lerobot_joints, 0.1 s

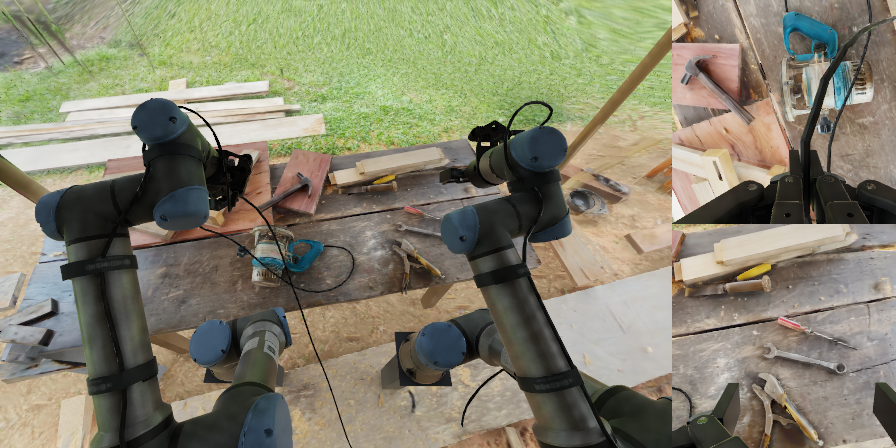R joints -72 -53 -111 -76 83 15, 374 -361 1159, 51 3 -86, 1 -100 -3, 87. L joints -74 -54 -99 -102 84 115, 299 229 1187, 28 -3 -96, -94 17 -28, 7. Camera -156 -38 1773, 54 1 -84, 1 -100 -1
{"right_j1.pos": -72.4, "right_j2.pos": -53.0, "right_j3.pos": -111.2, "right_j4.pos": -75.6, "right_j5.pos": 82.8, "right_j6.pos": 14.8, "right_grip.pos": 100, "left_j1.pos": -73.7, "left_j2.pos": -54.0, "left_j3.pos": -99.1, "left_j4.pos": -101.8, "left_j5.pos": 83.8, "left_j6.pos": 114.7, "left_grip.pos": 8}

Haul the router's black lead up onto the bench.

{"right_j1.pos": -72.4, "right_j2.pos": -53.0, "right_j3.pos": -111.2, "right_j4.pos": -75.6, "right_j5.pos": 82.8, "right_j6.pos": 14.8, "right_grip.pos": 100, "left_j1.pos": -61.9, "left_j2.pos": -57.0, "left_j3.pos": -91.7, "left_j4.pos": -106.9, "left_j5.pos": 81.3, "left_j6.pos": 123.5, "left_grip.pos": 0}
